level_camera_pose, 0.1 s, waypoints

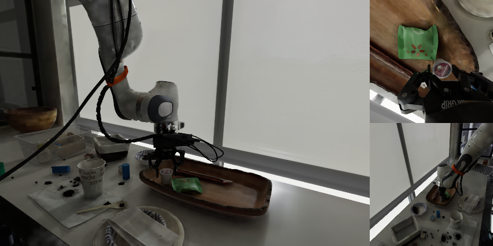R -60 371 714, 1 100 1, -96 1 -27, 64. Camera 419, 1 23 97, 100 -3 0
R485593429501600501404501473064

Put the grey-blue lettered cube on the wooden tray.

R485592429500600501404500472069
